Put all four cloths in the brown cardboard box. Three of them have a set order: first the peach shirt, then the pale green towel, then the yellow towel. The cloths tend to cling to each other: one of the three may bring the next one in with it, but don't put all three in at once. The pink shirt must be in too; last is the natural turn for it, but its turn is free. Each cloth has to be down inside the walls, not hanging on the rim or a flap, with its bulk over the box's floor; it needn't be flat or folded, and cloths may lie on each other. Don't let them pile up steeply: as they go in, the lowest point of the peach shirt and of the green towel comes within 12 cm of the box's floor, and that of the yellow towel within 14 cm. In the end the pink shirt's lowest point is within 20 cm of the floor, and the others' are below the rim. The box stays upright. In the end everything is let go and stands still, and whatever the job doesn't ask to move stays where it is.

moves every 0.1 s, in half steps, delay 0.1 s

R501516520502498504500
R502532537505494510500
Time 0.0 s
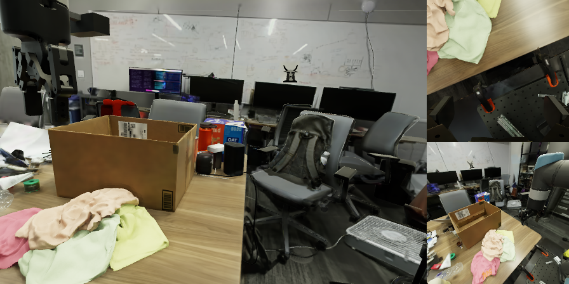C514 R433521334497600498584501446085

R503558568508490515500
R504582590510486522500
R505604616513482528500
R506620636514480532500
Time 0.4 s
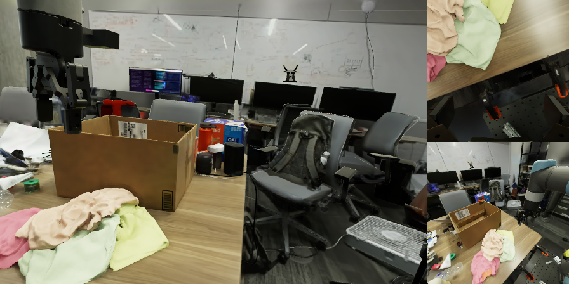C514 R434527342491600502586509450085

R507630647516478536500
R509638654517476537500
R509640657519476539500
R507642658519474539500
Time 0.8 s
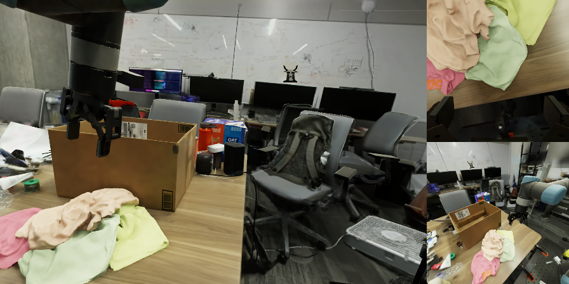C514 R434542361476597507588525459085

R507640655519476539500
R507638653517476537500
R508624637516478533500
R507612623513480531500
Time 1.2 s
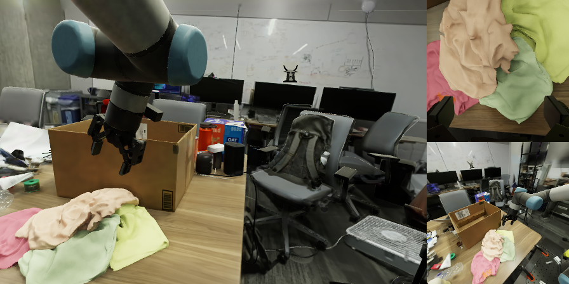C514 R435560381459590511586543472085

R506592600511484526500
R505576583510488522500
R503554557506492514500
R503536535505496510500
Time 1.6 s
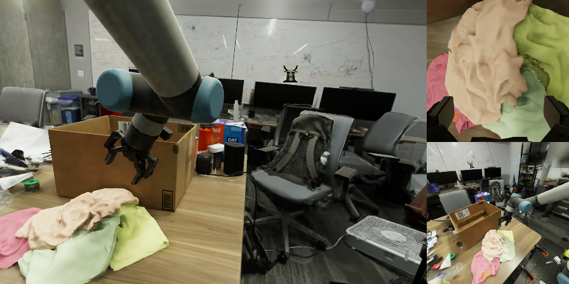C514 R436569391450586512583551479085

R501520520502498504500
R500512508
R502506504
R501504501
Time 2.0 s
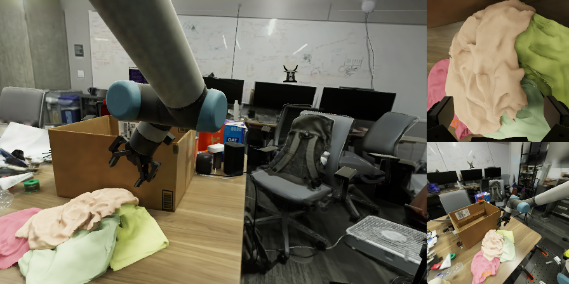C514 R436571394449585512583553480085

hold
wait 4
R492524503502498510500
R483546509504496520500
R471580517509494532500
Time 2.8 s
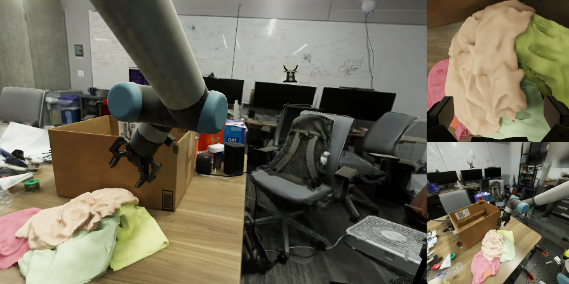C514 R436573394447584512582554480085

R461606522510494542500
R449620524511494545500
R440626524509494543500
R436612520506496532500
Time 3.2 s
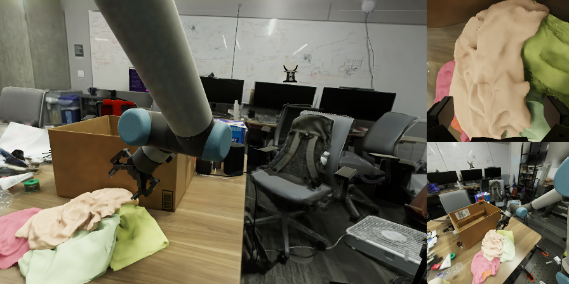C514 R431585397433573514572568485085

R433598517505498521500
R438576514503498511500
R444560511
R454546506
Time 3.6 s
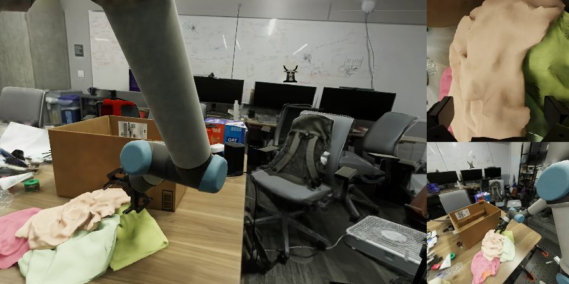C514 R424596399427567515566574487085

R461536505
R472524501
R479516500
R486510498499500501460
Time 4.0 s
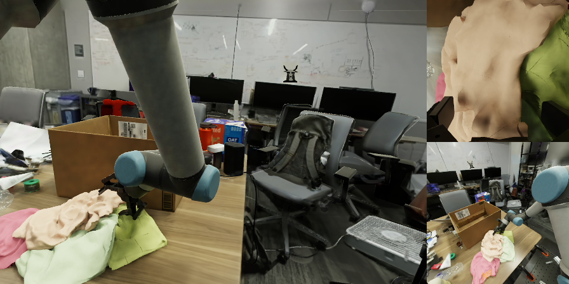C514 R420600400427567515565575487085

R491506498499500501460
R491504498499500501460
R494502497
R494502497500500500460
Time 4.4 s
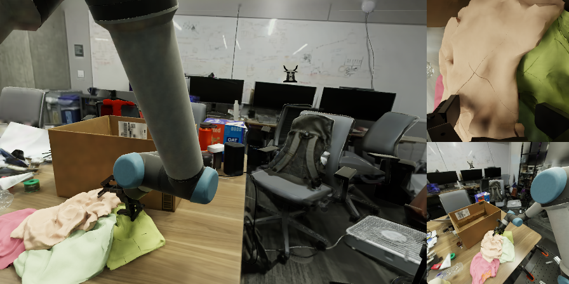C514 R420600400427566515565575487059

R497502497499500499460
R497498497499500499460
R498496496499500499460
R498492496499498499461
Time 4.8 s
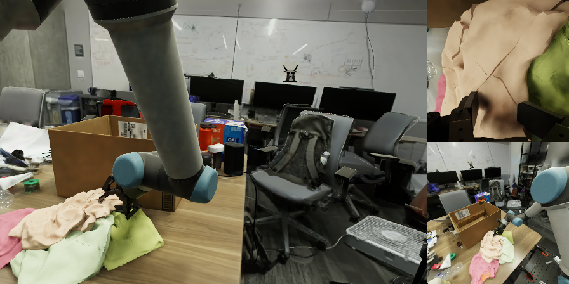C514 R419599401426565515564576487036

R500490494497498497464
R501492496498498496465
R501494496498500496466
R503498497500500497468
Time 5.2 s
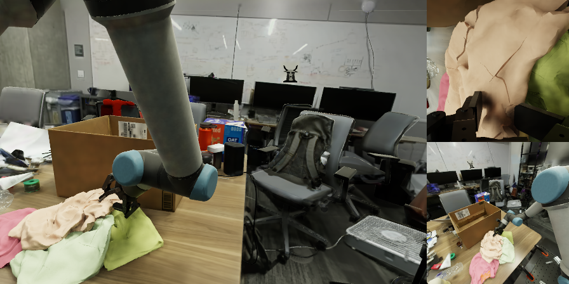C514 R418598400426566515564575487030

R503500497500500497470
R504502496500500497471
R504502496500500497472
R504502496499500499472
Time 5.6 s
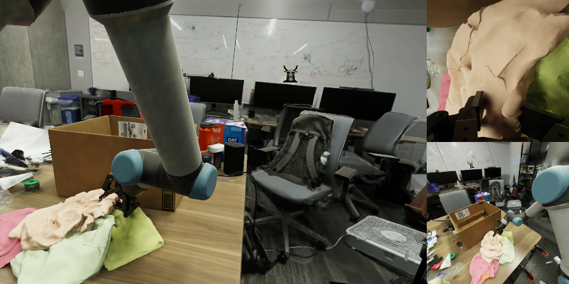C514 R418598401426566515565575487028

R504502496
R504502496
R504502496
R504502496
R504502496
R504502496
R504502496
R504502496
R504502496
R504502496
R504502496
R504502496
R501494490497498492490
R498486485497498486490
R493474475495498476490
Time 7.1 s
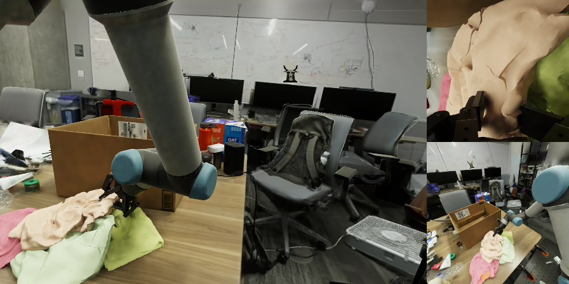C514 R418597400427566515565575487026

R489464468493500469474
R483450460491500462477
R479440454491500457479
R474430457489500450481
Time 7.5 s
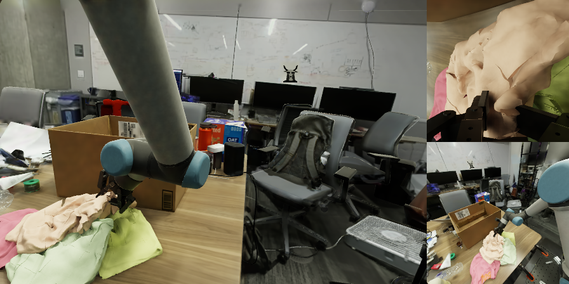C514 R416592396437577512575564485016

R470424462489500444484
R463420475489500441485
R460418485489500438486
R455416496490500437487
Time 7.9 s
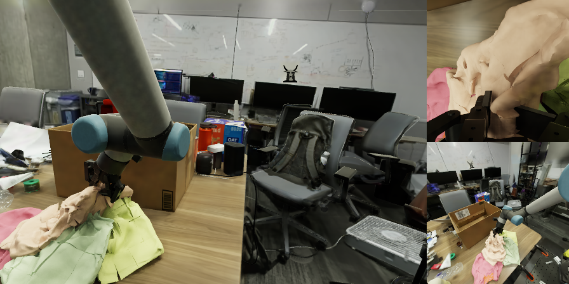C514 R412585393454588508587547482012

R451414504490500437488
R447416508490500437490
R444418511491500438490
R445424512490500442490
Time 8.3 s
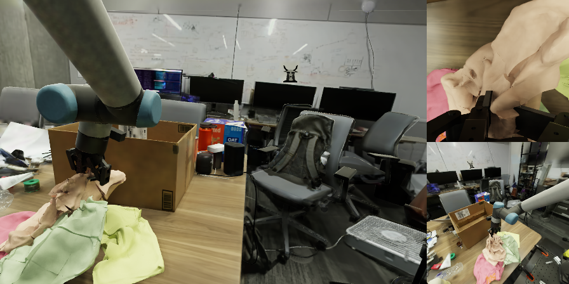C514 R405575393481598502596519480012

R447428514492498447490
R461446510495498461490
R475462507497498473490
R486478503499500486490
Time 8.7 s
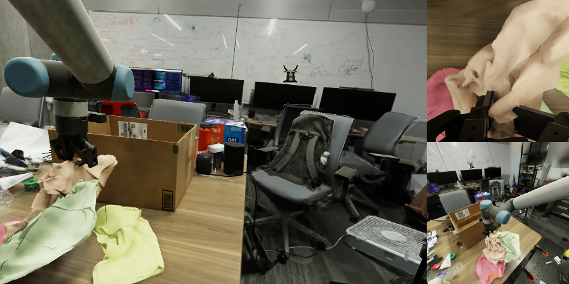C514 R400569394498600499598502481011

R494488503500500492490
R499492501
R501494501
R501496501
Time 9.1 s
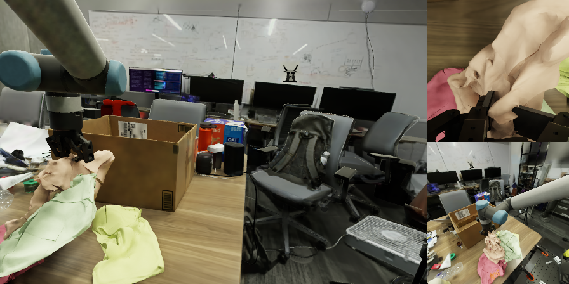C514 R399567394501600499598499481010

hold
hold
hold
hold
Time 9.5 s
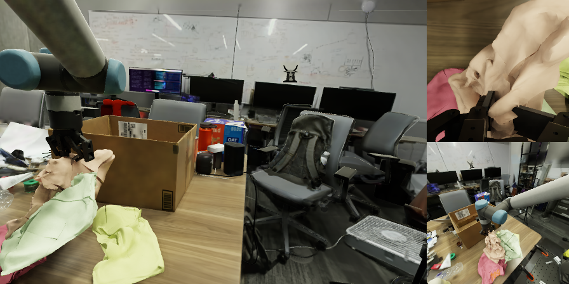C514 R399567394502600499598498481010

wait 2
R500488500
R501476501
R503456500
R504436501
R507410504501500501490
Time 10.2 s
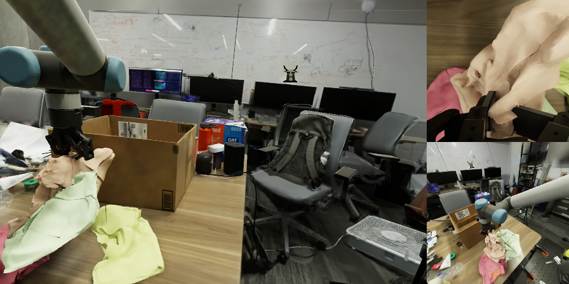C514 R399564394502600499598498481009

R509388505501500501491
R510362507502502504492
R512344505502502504492
R512334505
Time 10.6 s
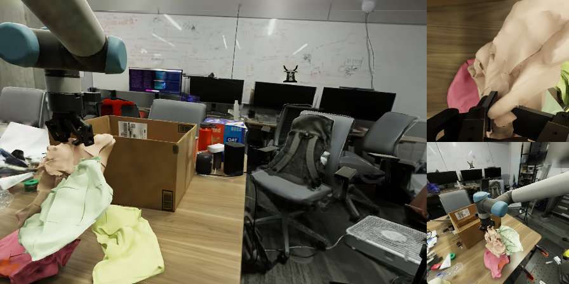C514 R400549395501600499598499481007

R512332505
R510346504
R510362504
R507400501
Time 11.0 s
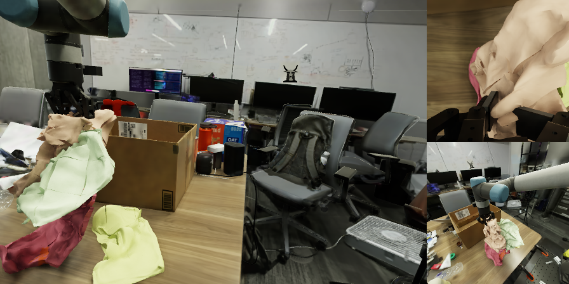C514 R401531396500600499598500480007

R506432500
R503460500
R503476500
R503484500
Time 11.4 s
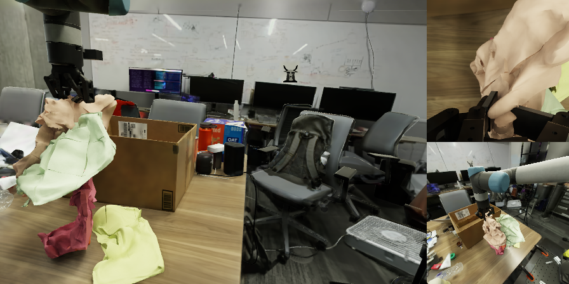C514 R402526396500600499598500480007

R503490500
R500494500
hold
hold
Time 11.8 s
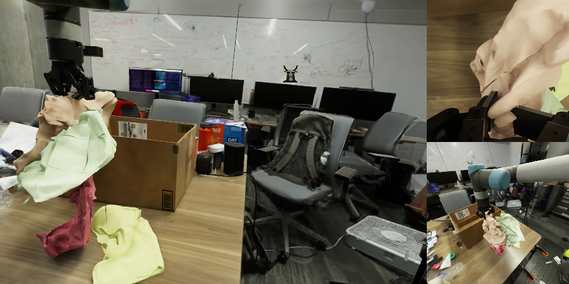C514 R402524396500600500598500480007

hold
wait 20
R491486495500490500493
R480474492500478500493
R457458485500460500493
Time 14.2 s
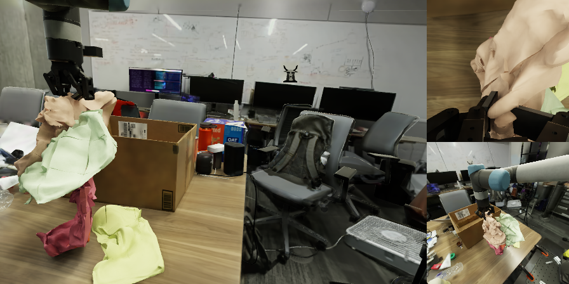C514 R401524395500600499599500484007

R437446477501444499493
R412448471503430500493
R394454465503420500493
R388464466503418500493
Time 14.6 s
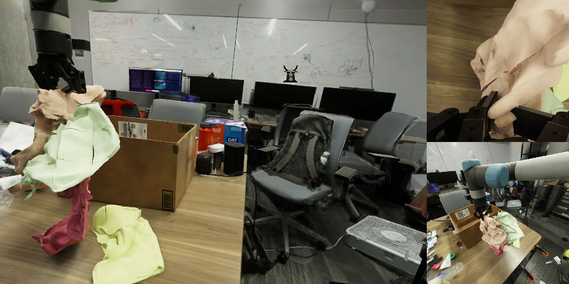C514 R391519392500600499600500510007

R385472466501418501493
R415516474504440490493
R444558484506460481493
R467490492501478501493
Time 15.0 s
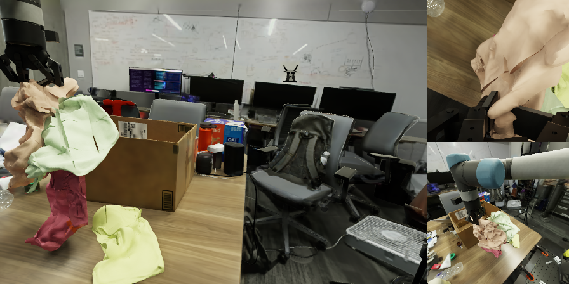C514 R381519389502600500594498535007

R483410495493488523493
R491466498498494509493
R497544500506498487493
R500498500501498499493
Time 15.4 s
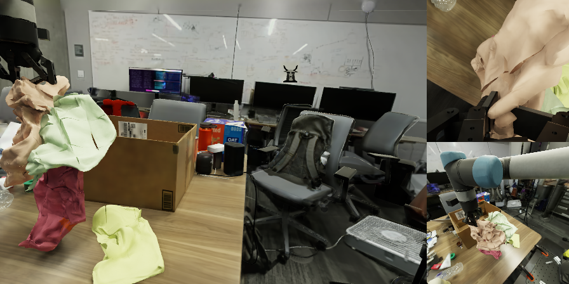C514 R379516389499600499592501540007

R500430500495500517493
R500482500499500504493
R501554501508500485493
R503504500503500497493
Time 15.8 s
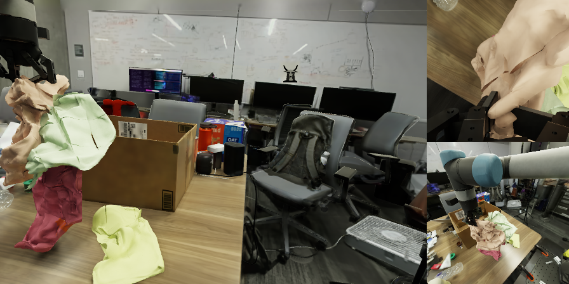C514 R379517389500600499592500540007

R500432500496500516493
R499448499496500513493
R500484500500500503493
R503506500
